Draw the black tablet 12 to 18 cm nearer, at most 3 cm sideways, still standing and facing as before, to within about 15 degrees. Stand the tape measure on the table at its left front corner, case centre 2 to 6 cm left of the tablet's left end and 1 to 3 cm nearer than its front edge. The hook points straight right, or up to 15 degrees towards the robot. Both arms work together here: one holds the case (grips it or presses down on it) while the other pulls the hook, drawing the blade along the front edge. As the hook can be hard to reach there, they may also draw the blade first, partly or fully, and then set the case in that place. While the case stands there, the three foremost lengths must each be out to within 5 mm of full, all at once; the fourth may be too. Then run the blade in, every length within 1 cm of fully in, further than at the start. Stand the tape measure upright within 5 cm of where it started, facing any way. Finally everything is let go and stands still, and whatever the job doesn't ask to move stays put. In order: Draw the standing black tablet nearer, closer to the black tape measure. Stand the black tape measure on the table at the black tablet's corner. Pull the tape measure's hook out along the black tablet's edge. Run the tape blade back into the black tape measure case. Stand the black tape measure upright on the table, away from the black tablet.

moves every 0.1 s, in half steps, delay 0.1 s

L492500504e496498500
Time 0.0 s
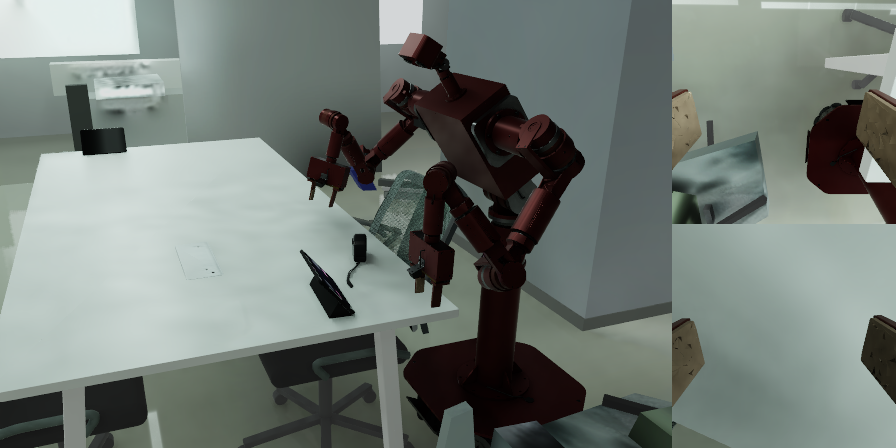C520 R488685801476597490414483548074e530670844 L558681604498600499464500593074e605663599

L471496510496498505500e485492501
L442492525491498512500e473486503
L415488539487498517500e459478506
L397484553486496520500e448472508
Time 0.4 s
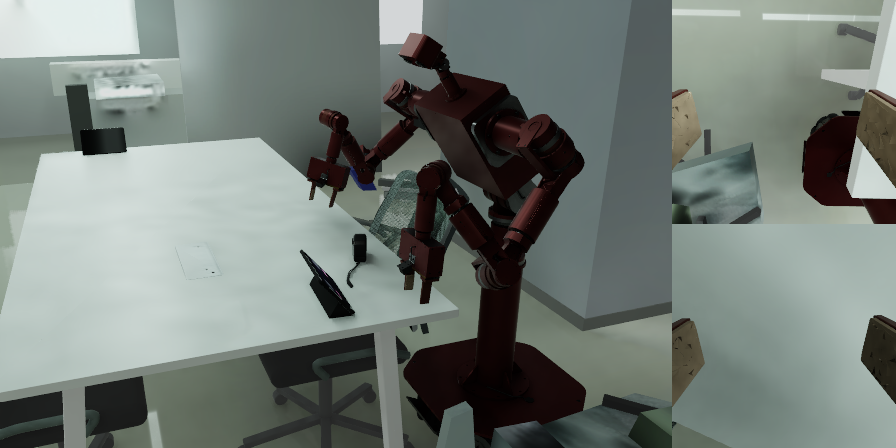C520 R488685801476597490414483548074e530670844 L547680610490599494463502593074e599661600

L386480566486498527500e440466512
L380476577484500530500e439462516
L378474587484500532500e435456521
L382474595485504535500e436452523
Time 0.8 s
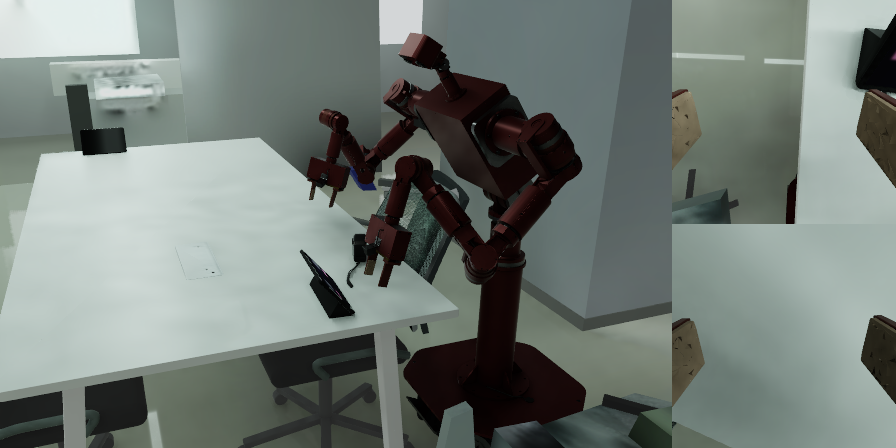C520 R488685801476597490414483548074e530670844 L521676628469594483461503592074e587653604

L393474597487506534500e440452523
L407476596490508533500e446452525
L420480590491510531500e453456523
L435486578492510527500e460460521
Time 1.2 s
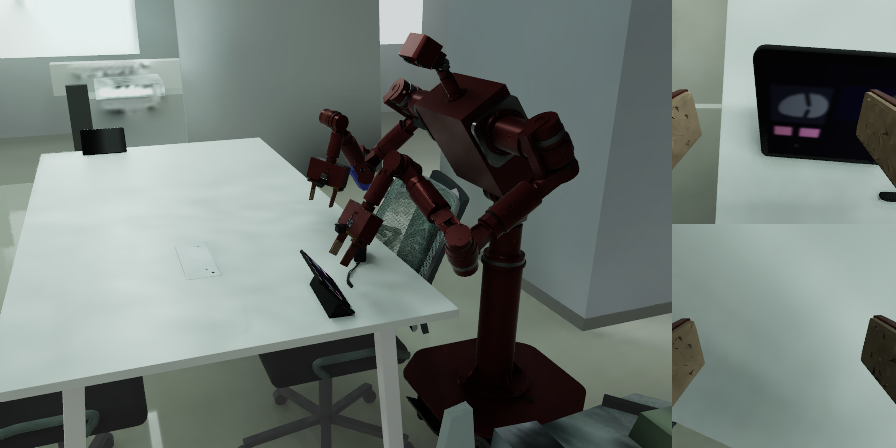C520 R488685801476597490414483548074e530670844 L500672650446582480466501594074e575644609

L450488565494510521500e470466519
L466492545494508515500e478474513
L481496523497504509500e486484508
L492498504e496494500
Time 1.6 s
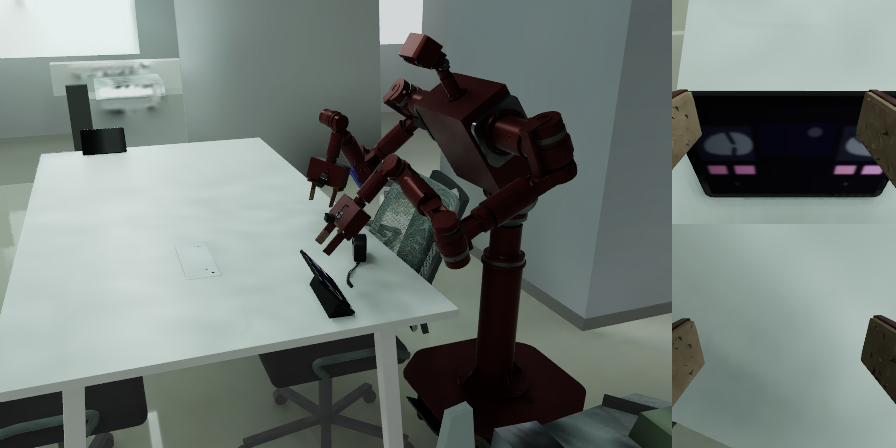C520 R488685801476597490414483548074e530670844 L493670662435574481472500596074e569639613

L498498495
L498498493
L498498495
hold
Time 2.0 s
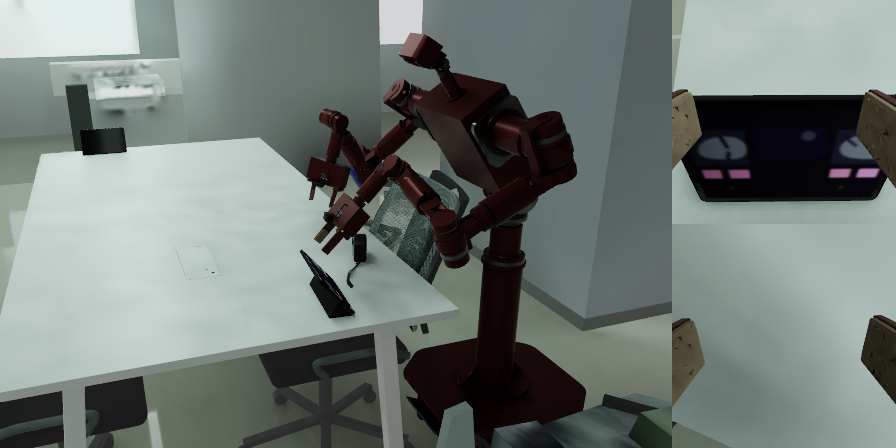C520 R488685801476597490414483548074e530670844 L492670662435573481472500596074e569638613

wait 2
L491506497
L480512497
L476514495
L475514497
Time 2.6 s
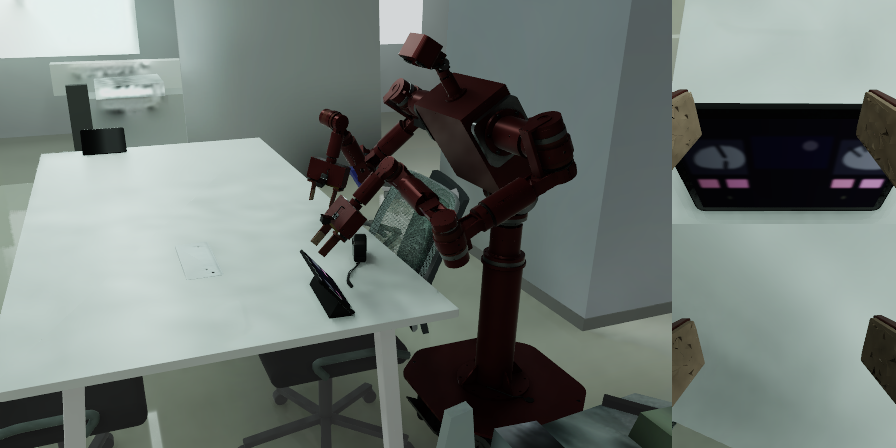C520 R488685801476597490414483548074e530670844 L489672661435574481471499596074e569638613

L477514498500498500500
L477514498
L475514497
L486508497
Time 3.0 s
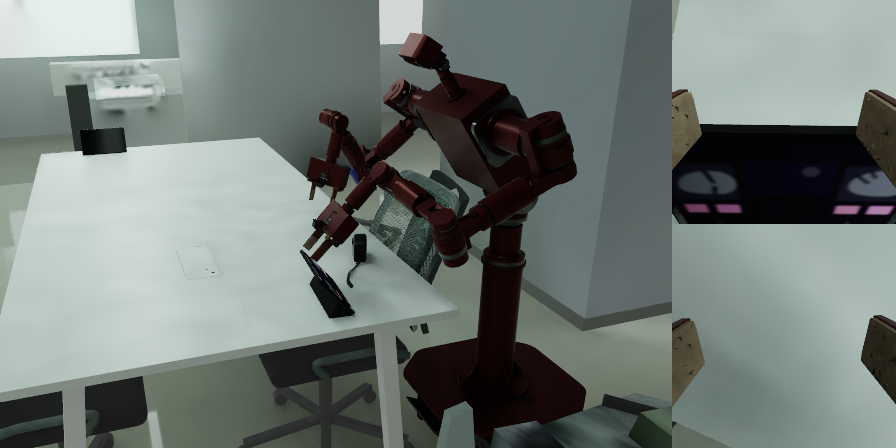C520 R488685801476597490414483548074e530670844 L484675660435573480470499595074e568638614

L489510496
L484518496
L482520496
L482520496
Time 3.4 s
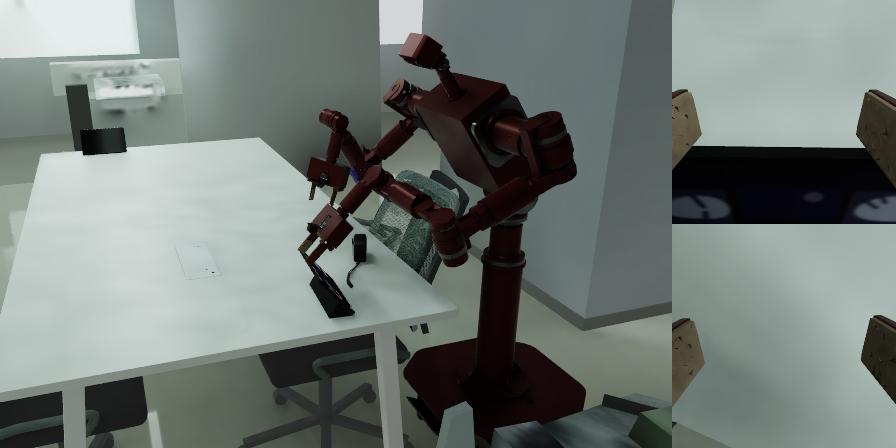C520 R488685801476597490414483548074e530670844 L480678659435573480470499595074e568638615

L483522494
L493512497
L494514498
L490522498
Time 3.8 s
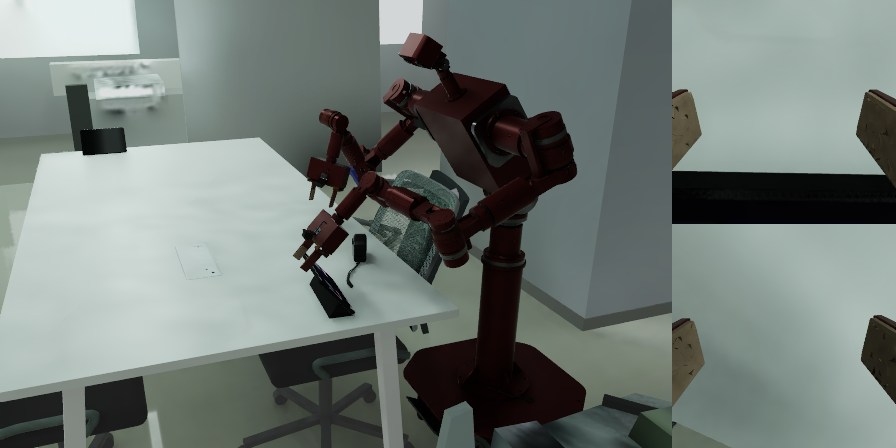C520 R488685801476597490414483548074e530670844 L478681658435573480470499595074e568639616

L494516500
L502512501
L507516503
L518510504500498500500
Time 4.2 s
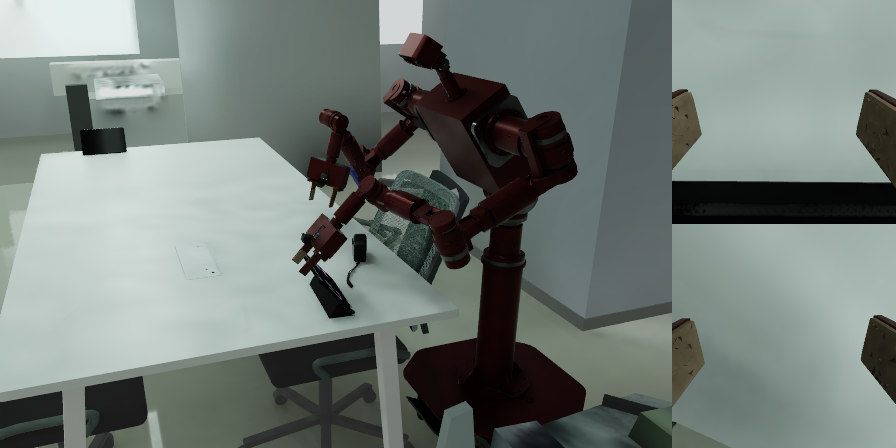C520 R488685801476597490414483548074e530670844 L478685658435573480470500595074e569640616

L523502506
L518500504500498500500
L519502505500496500500
L525502507
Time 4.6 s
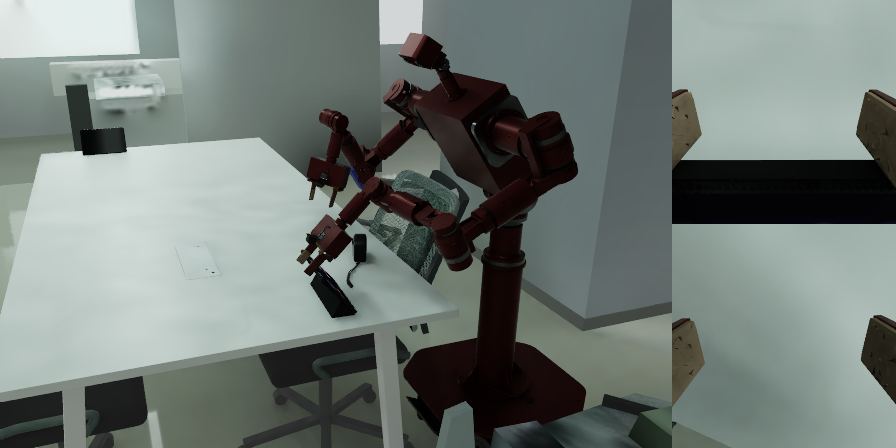C520 R488685801476597490414483548074e530670844 L482685660435572478468500595074e570642617

L519502507
L519502505500496500500
L525502507
L519502505
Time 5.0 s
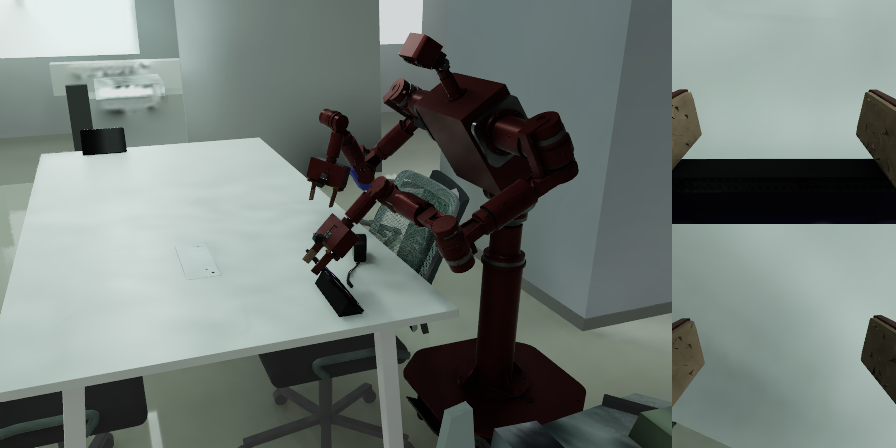C520 R488685801476597490414483548074e530670844 L486685661435572477466500594074e571643617

L519502505498498499500
L525502507498496499500
L519502507
L519502507
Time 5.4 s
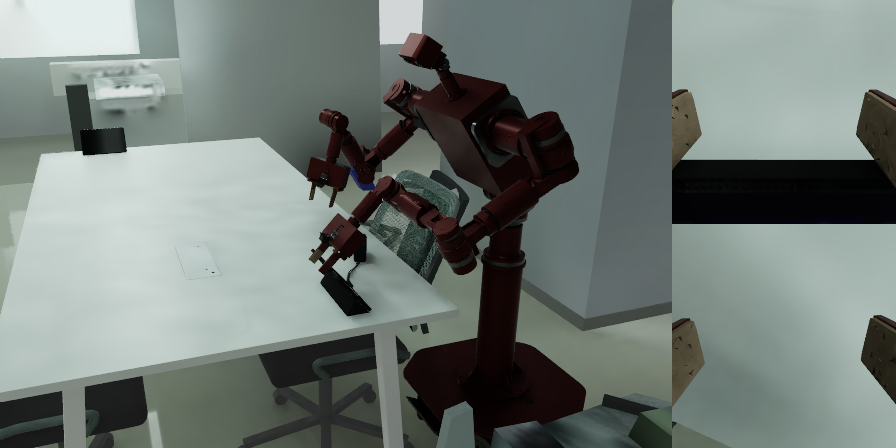C520 R488685801476597490414483548074e530670844 L490685661435572475464500593074e572645617

L524502509
L519504507
L519502507
L524502509
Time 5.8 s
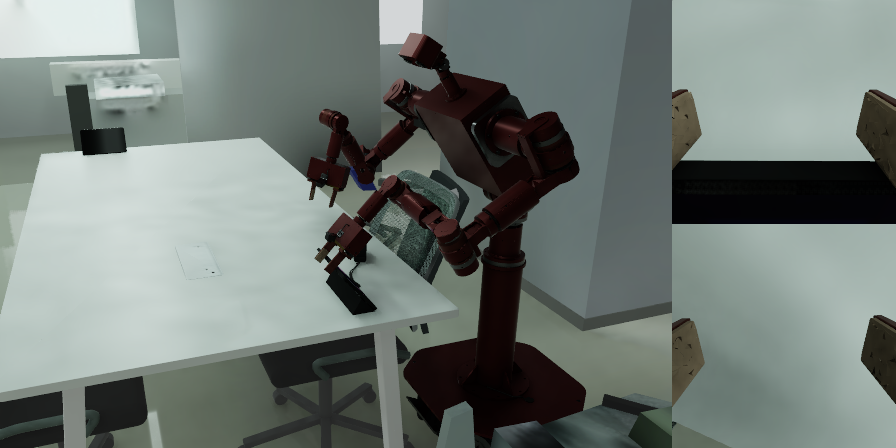C520 R488685801476597490414483548074e530670844 L495685663435572475464500593074e573646618

L519502507
L519502507
L524502509
L519502507
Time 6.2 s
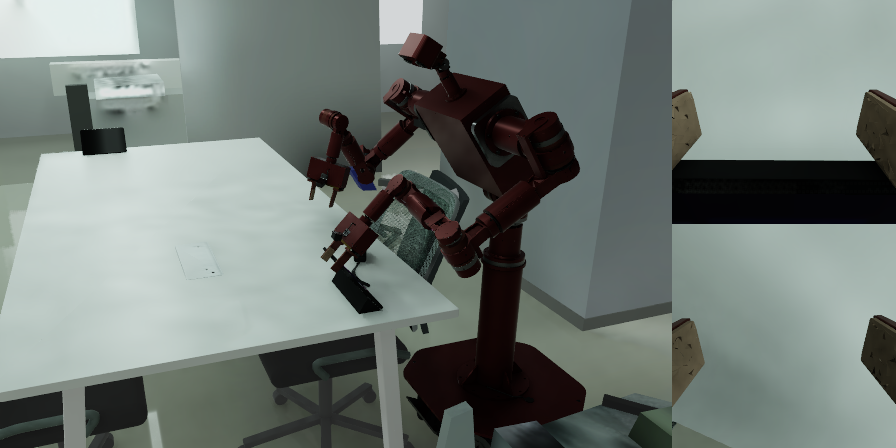C520 R488685801476597490414483548074e530670844 L499685665435572475464500593074e574648618

L519502507
L524502509
L521502508
L521502508
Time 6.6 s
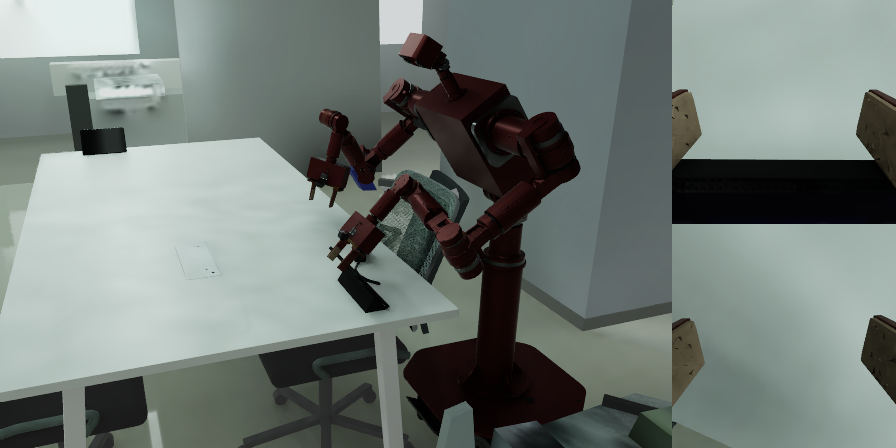C520 R488685801476597490414483548074e530670844 L503685666435572475464500593074e575649619

L524502509
L519502507
L519504505
L524502509
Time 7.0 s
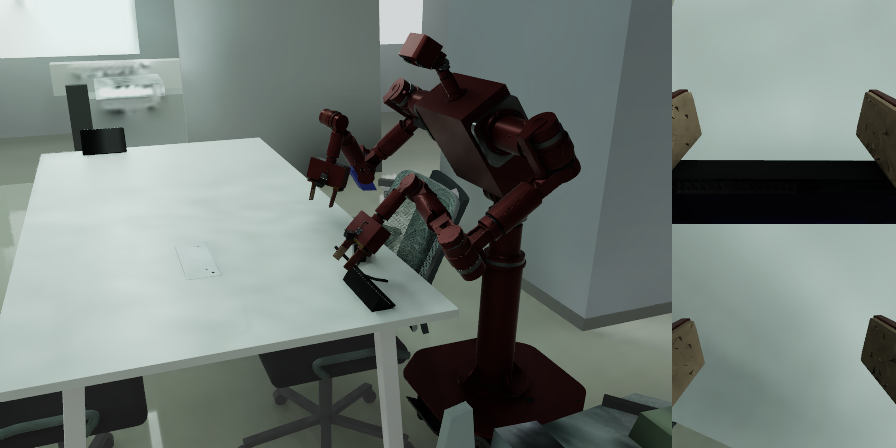C520 R488685801476597490414483548074e530670844 L507685667435572475463500593074e576651620

L519502507
L517482506
L521460508
L519454511504500489500
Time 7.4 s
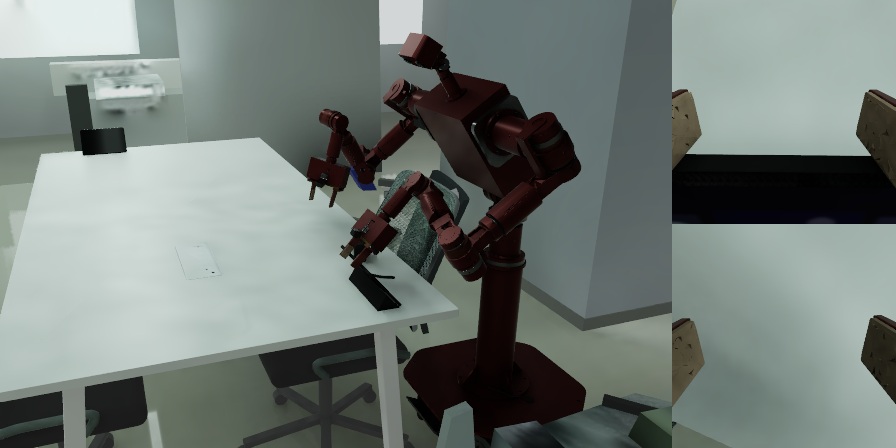C520 R488685801476597490414483548074e530670844 L513682669436573475464501593074e575650621

L515456510508500478500
L515456510512500474500
L517458511512500474500
L508476507505500487500
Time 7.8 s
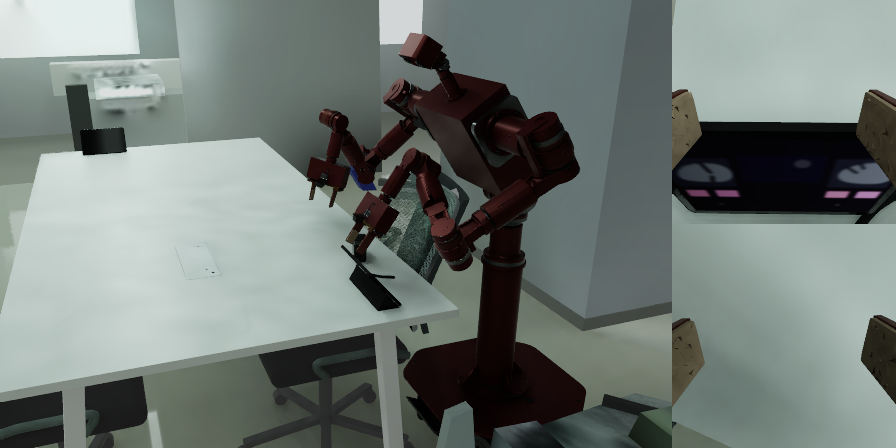C520 R488685801476597490414483548074e530670844 L516672672451585481464500593074e571647625

L501494503
hold
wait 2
L499500504501502498500e499498502
L498504510499508497500e497496503
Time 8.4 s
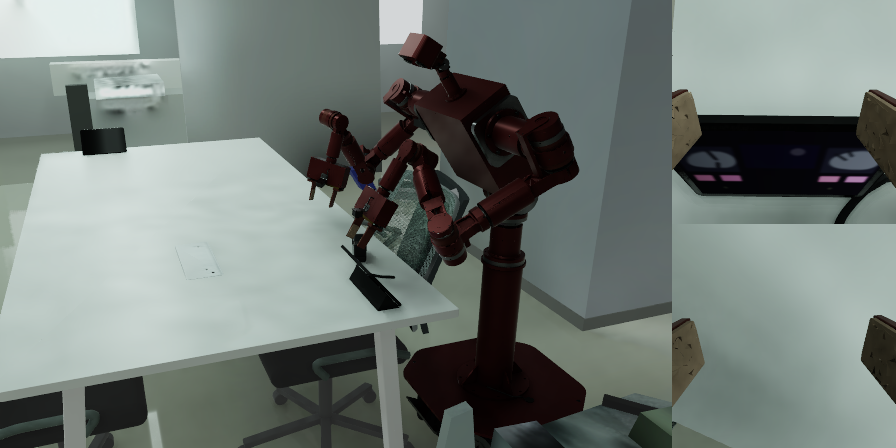C520 R488685801476597490414483548074e530670844 L516671672452586481465500594074e569645626

L499508519496516494500e495492502
L500514530495524492500e492488505
L501516539495530490500e489486507
L502520546494536487500e486482508
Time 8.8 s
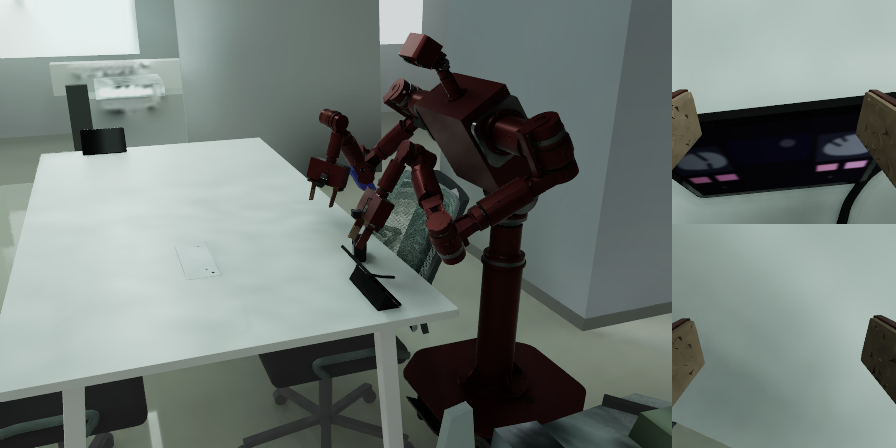C520 R488685801476597490414483548074e530670844 L516674678454588487482505598074e568643627

L504522553493540485500e486480510
L507524556493544485500e483478511
L510526559495548485500e484476509
L514528561496552483500e483474511
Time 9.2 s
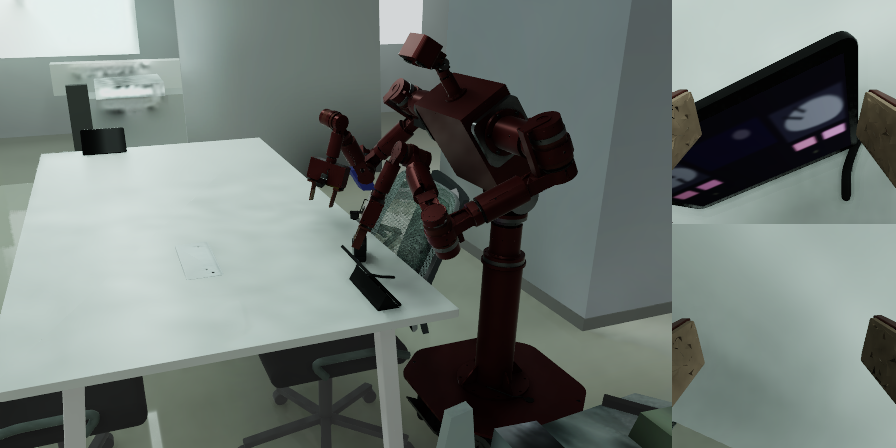C520 R488685801476597490414483548074e530670844 L518680691462593497518510598074e564638629

L517526564498554482500e482470513
L519524565500552483500e482468513
L520524561501552485500e482468515
L520522561503552486500e484468513
